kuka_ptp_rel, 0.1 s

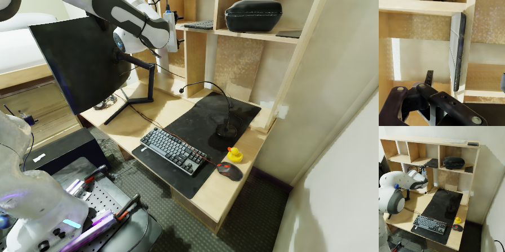R joints -33 12 41 -105 -156 151 58, 786 59 500, 100 -9 1, 1 -2 -100, 88. Camera 91 -482 625, 61 46 -64, 58 -81 -2

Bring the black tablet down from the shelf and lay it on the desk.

PTP_REL {A1 -0.26, A2 0.24, A3 0.33, A4 0.17, A5 -0.30, A6 0.14, A7 -0.03}
